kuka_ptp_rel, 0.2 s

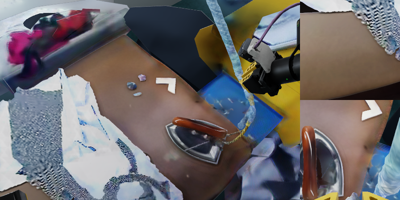R joints -29 104 112 -76 -36 -63, 394 -335 271, 55 37 -75, 64 -76 9, 13. L joints 14 77 98 -84 7 12, 272 277 306, 47 -1 -88, 0 -100 1, 93. Camera 76 50 805, 53 -21 -82, -36 -93 0

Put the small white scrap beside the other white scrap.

R: PTP_REL {A1 4.18, A2 -1.86, A3 -3.28, A4 3.98, A5 2.47, A6 4.44}
R: GRIP(0.0)
